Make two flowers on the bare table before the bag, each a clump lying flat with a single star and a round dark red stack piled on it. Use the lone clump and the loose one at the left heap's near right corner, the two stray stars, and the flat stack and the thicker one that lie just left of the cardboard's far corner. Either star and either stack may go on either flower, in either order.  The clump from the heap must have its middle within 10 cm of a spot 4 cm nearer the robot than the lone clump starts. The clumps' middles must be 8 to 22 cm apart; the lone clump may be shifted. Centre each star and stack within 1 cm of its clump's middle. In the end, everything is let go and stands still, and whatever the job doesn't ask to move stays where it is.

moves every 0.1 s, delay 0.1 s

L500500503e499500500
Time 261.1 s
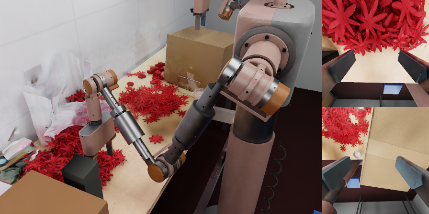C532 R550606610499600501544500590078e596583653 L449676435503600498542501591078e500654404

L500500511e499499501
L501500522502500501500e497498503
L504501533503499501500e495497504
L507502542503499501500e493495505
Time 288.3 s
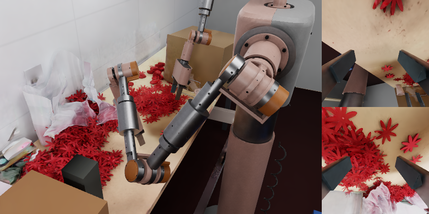C532 R517676550477597488518492402078e558531590 L477674466523597512452501588078e484643391

R516530483504509493500e483545512
R516525485504509493500e487542510
R515519488503507494500e491534507
R513513491502506495500e494526505
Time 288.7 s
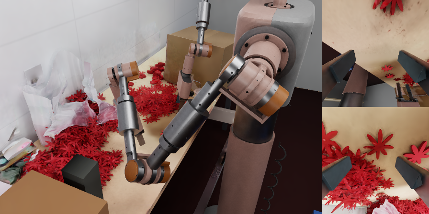C532 R523688545486599497505498400078e551548594 L477674466523597512452501588078e484643391

R508508495501503497500e497516503
R503503497e499507502
hold
hold
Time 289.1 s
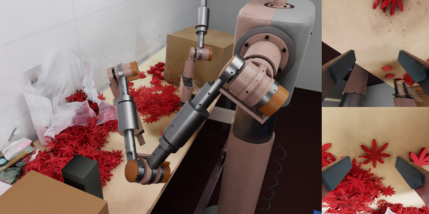C532 R526690543489599499501499400078e550554595 L477674466523597512452501588078e484643391

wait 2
R501504499
R502508499
R502506499e501521516
R501506500e502526521
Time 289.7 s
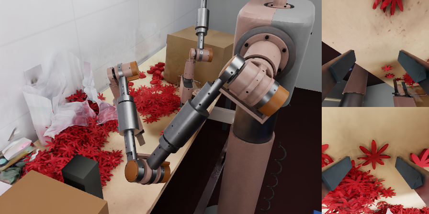C532 R526692543489599500501500400078e549557596 L477674466523597512452501588078e484643391

R500507499
R500505499
R500504499e502517511
R500504500e503521514
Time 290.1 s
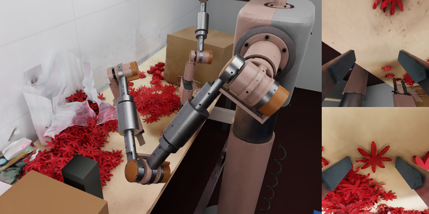C532 R526694543489599499501499400078e550563601 L477674466523597512452501588078e484643391

R501503499
hold
R500501500500501500495
R500500500500501500495
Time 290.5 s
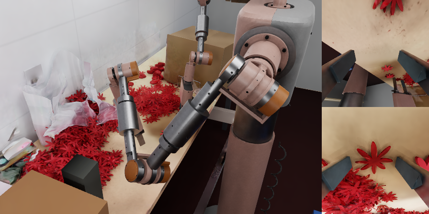C532 R526695543489599500500500400077e550568604 L477674466523597512452501588078e484643391

R500500500500500500495
R500501500500500500495
R500500500500500500495
R500500500500500500495
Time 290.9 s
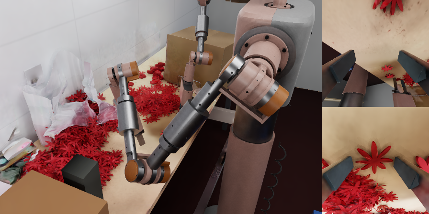C532 R526695543489599500500500400072e550568604 L477674466523597512452501588078e484643391

R501500500500500500495
R500500500500500500495
R500500500500500500495
R500500500500500500495
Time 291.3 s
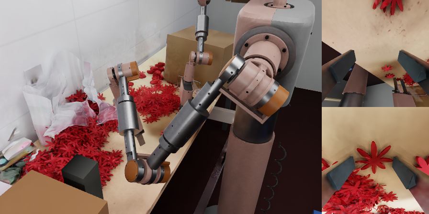C532 R526695543489599500500500400066e550568604 L477674466523597512452501588078e484643391

R500500500500500500495
R500500500500500500495
R500500500500500500495
R500500500500500500495
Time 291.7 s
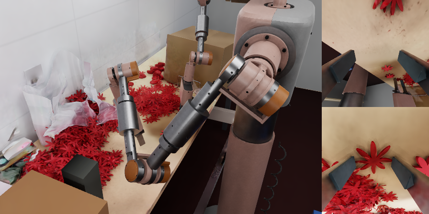C532 R526695543489599500500500400064e551568604 L477674466523597512452501588078e484643391

R500500500500500500508
R500494500
R500489500
R500486500
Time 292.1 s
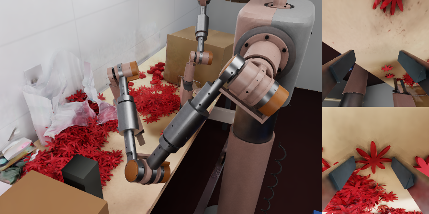C532 R526694543489599500500500400064e551568604 L477674466523597512452501588078e484643391

R499485500e505501511
R499491500e504505511
R500497499
hold
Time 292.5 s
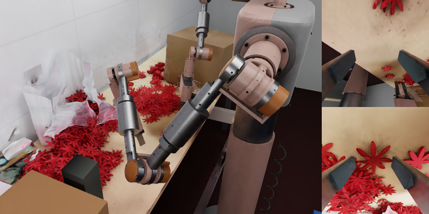C532 R526690543489599499500499400064e552567607 L477674466523597512452501588078e484643391

hold
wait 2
R496499494499498500500e499501498
R487497479498494501500e496506491
R477493461496489502500e492511484
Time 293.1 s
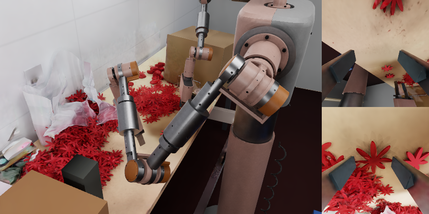C532 R525689541489599499503499400064e552567606 L477674466523597512452501588078e484643391

R471489443494484503500e489515477
R470487435492483503500e489517473
R473485433492483503500e490517472
R478484439492485502500e492516473
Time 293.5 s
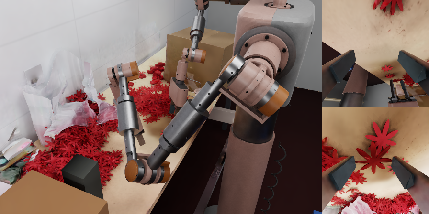C532 R513685519486598487527491404064e548573597 L477674466523597512452501588078e484643391

R484485449493488502500e494513478
R490490468496493501500e496508485
R496496487e498504493
R499499497
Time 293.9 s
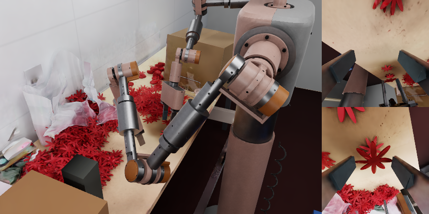C532 R507680501487597477542485410064e545578589 L477674466523597512452501588078e484643391

hold
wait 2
R499506501
R498511501
R498512501
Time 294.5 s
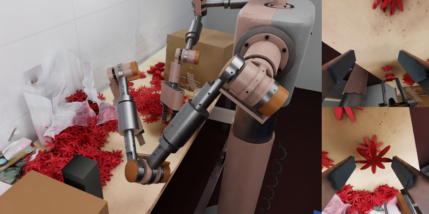C532 R507681501487597478541485410064e545579589 L477674466523597512452501588078e484643391

R499513501e503525504
R499513500e504529505
R500512498
R501512499
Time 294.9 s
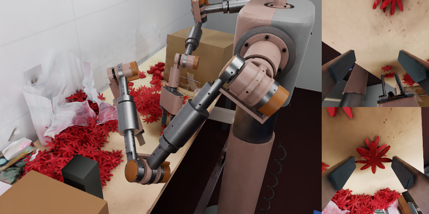C532 R506686501487597477542485410064e546587589 L477674466523597512452501588078e484643391

R501512500
R500510500e504521503
R500508500e505523504
R501504499499501500514
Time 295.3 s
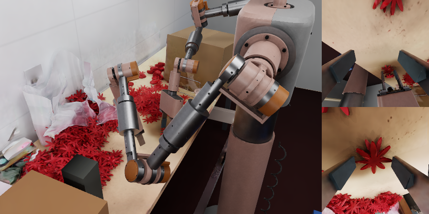C532 R506690501487597477542485411064e547592589 L477674466523597512452501588078e484643391

R500501499499501500510
hold
hold
hold
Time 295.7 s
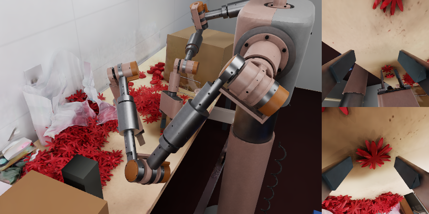C532 R506691501487596477541485410074e548595590 L477674466523597512452501588078e484643391

hold
R500495501
R500490500
R500488500
R500487500e502504503
R500488500500500500495e502506503
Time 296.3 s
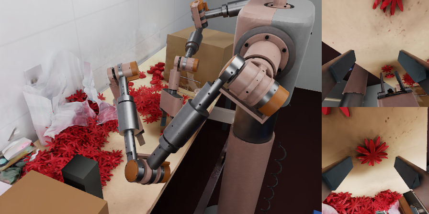C532 R506687501487596477541484410074e547594591 L477674466523597512452501588078e484643391

R500488499500500500495
R500487499
R500487500
R500492500e501504502
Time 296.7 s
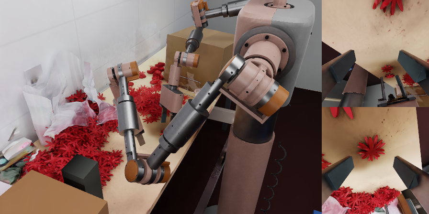C532 R506683501487596477541484410071e548594592 L477674466523597512452501588078e484643391

R499498500e502507501
hold
hold
hold
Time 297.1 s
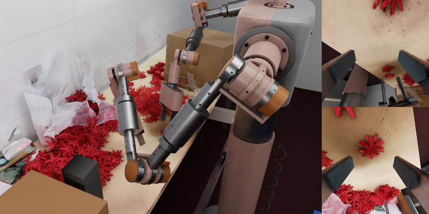C532 R506681501486596477541485410071e548594593 L477674466523597512452501588078e484643391

R501500504501498500500e500497502
R504501514502494500500e500488508
R507503527504489501500e501476515
R510504543507485501500e502464520
R513503557509482500500e504455523
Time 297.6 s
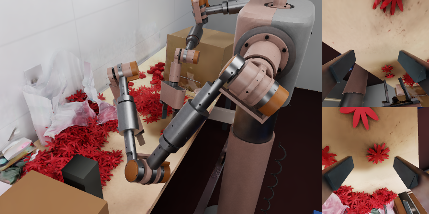C532 R509682509489597480552489416071e549587597 L477674466523597512452501588078e484643391

R515501570510481499500e509446526
R517497580510483498500e514441527
R520493586509484498500e519438527
R522488587508487497500e524438524
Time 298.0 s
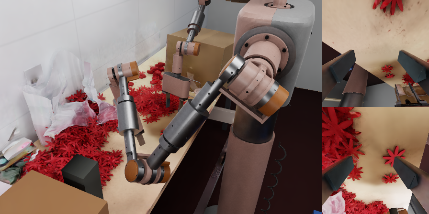C532 R516682537495599490575497433071e553566607 L477674466523597512452501588078e484643391

R524483586507490497500e528439521
R523481577505493498500e530445517
R522480567504496498500e530453514
R520481556503498499500e528461511
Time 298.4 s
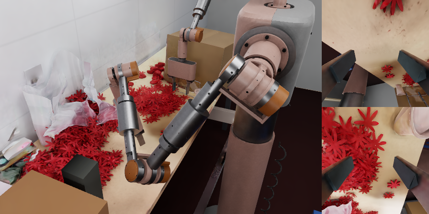C532 R526676569500600498584499446071e563543615 L477674466523597512452501588078e484643391

R515485539502499500500e522472507
R509491523e513483504
R504496510e506493501
R501499503
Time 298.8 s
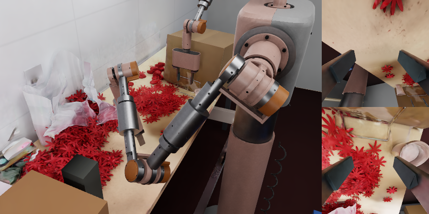C532 R532671583501600500585500448071e571533618 L477674466523597512452501588078e484643391

hold
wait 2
R498521501e489513497
R498560502e470537489
R501568501e467543486
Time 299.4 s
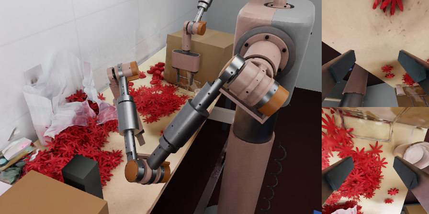C532 R531677584500600500585500447071e569535617 L477674466523597512452501588078e484643391

R504536500e483524492
R503510500
hold
hold
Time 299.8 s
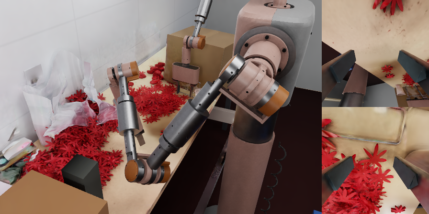C532 R532690584501600500585499448071e561545614 L477674466523597512452501588078e484643391

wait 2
R499504500
R498509499
R499510499
R500510500
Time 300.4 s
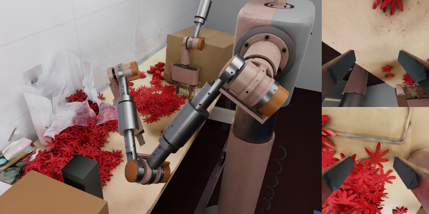C532 R531692583500600500585500448071e560547614 L477674466523597512452501588078e484643391

R500508500e500510506
R500507500e501510507
R500504500
hold
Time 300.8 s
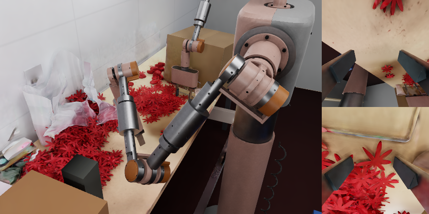C532 R531695583500600500585500448070e560550615 L477674466523597512452501588078e484643391

R501501500500500500495
R501501500500500500495
R501501500500500500495
R501500501500500500495
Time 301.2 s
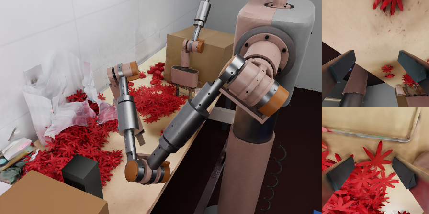C532 R531695583500600500585500448067e560550615 L477674466523597512452501588078e484643391

R501499501500500500495
R500500502500500500495
R500500501500500500495
R500500500500500500495
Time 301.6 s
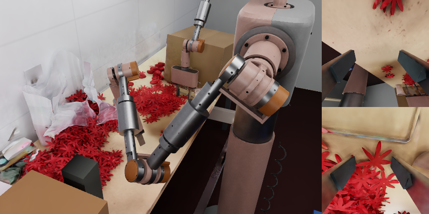C532 R531695583500600500585500448061e560550615 L477674466523597512452501588078e484643391

R500500500500500500495
R500500500500500500495
R501500500500500499495
R500500500500500500495
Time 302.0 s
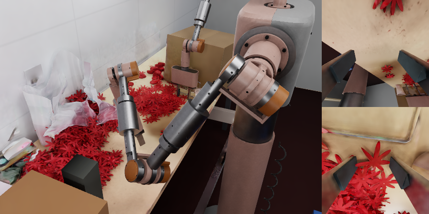C532 R531695583500600500585500448057e560550615 L477674466523597512452501588078e484643391

R500500500500500500495
R500494500500500500508
R500488500
R500486500
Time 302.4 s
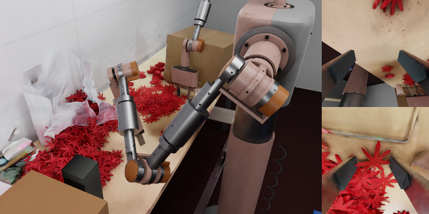C532 R531694583500600499585500448057e561549615 L477674466523597512452501588078e484643391

R500486500
R500485500
R499485500
R499486500
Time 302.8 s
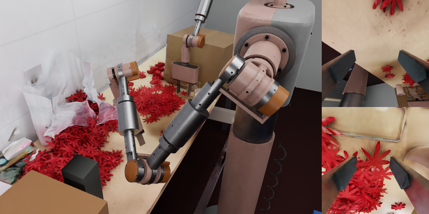C532 R531688583500600499585500448057e563545616 L477674466523597512452501588078e484643391

R500486500
R500486500
R499485500
R500485500
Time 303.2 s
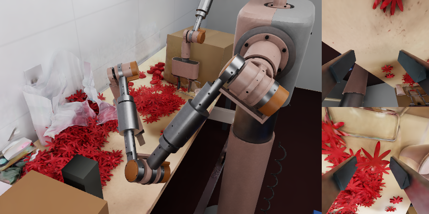C532 R531683583500600499585500448057e565541617 L477674466523597512452501588078e484643391

R500486500
R500491500
R499497499
hold
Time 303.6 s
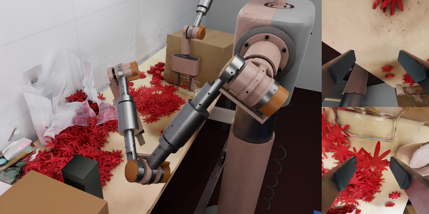C532 R531678583500600499585500447057e567538617 L477674466523597512452501588078e484643391

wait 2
R499500496e498502499
R495502484e492506494
R489505467499501501500e485512487
R485507450499502502500e479517480
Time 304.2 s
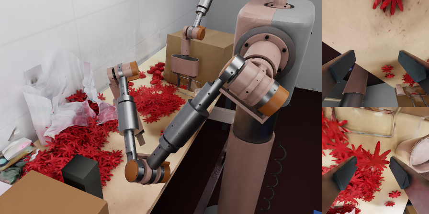C532 R529678579500600499585500447057e565539615 L477674466523597512452501588078e484643391

R485508436498503503500e476521475
R486507424496503504500e474525471
R489505420495503504500e476526470
R492502417494503504500e477527468
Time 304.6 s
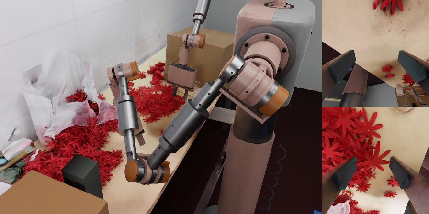C532 R523681552495600496580502441057e556548605 L477674466523597512452501588078e484643391

R496500421494504503500e481525469
R499498430494504502500e485522472
R500497446495503502500e490517479
R501498466496502501500e494510487
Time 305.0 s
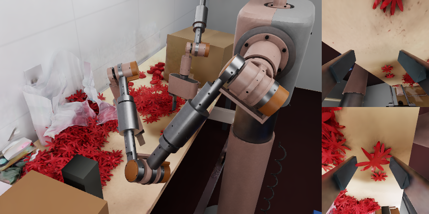C532 R521681523490599488576500435057e549557594 L477674466523597512452501588078e484643391

R501499487e498504495
R500499497
hold
hold
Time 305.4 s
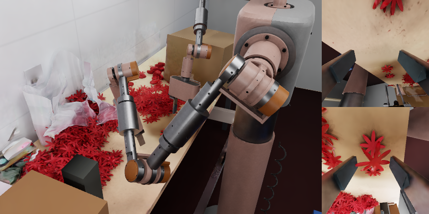C532 R521680517489598486575499434057e547560591 L477674466523597512452501588078e484643391

hold
R501506501505500497500
R502511503509500493500
R503513502508500493500e493529490
R502512501506500494500e495535498
R502513500504500496500
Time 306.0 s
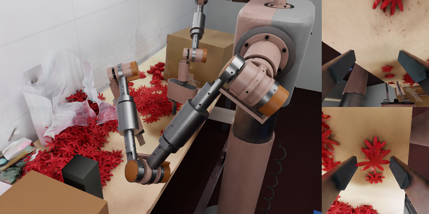C532 R522684518497600497576500435057e545565587 L477674466523597512452501588078e484643391

R501513499502501498500
R501513500e500528506
R501513500e502533511
R501511499
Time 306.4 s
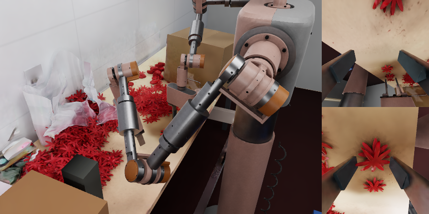C532 R522689518500600500576500434057e545575587 L477674466523597512452501588078e484643391

R501509499
R501504500500500500514e502513504
R501501500500500500511e502511505
hold
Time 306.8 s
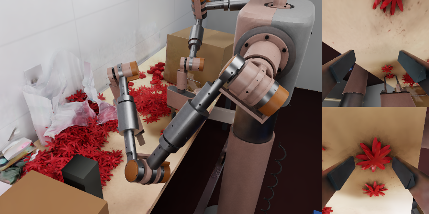C532 R522692518500600500575500434067e545581588 L477674466523597512452501588078e484643391

hold
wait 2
R500495500
R500489500
R500486500
